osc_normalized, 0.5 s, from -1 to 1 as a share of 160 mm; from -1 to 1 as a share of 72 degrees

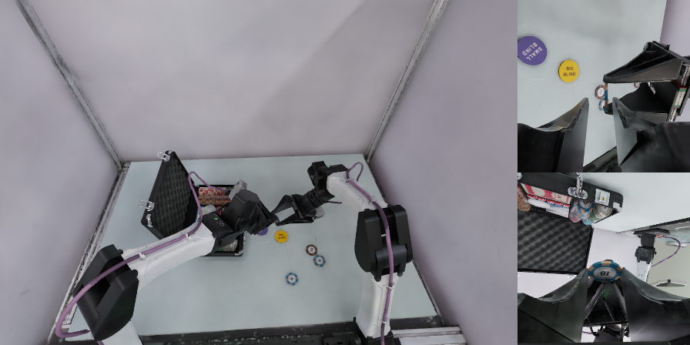R 351 -102 151, -11 70 -71, -94 -30 -16, 39. L 341 -72 159, 63 -49 -61, 12 -71 70, 27. Camera -79 -14 869, 66 -3 -75, -5 -100 0

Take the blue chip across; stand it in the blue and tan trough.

[0.000, 0.000, 0.000, 0.000, 0.000, 0.000, 0.33, -0.002, 0.000, 0.002, 0.000, 0.000, 0.000, 0.34]
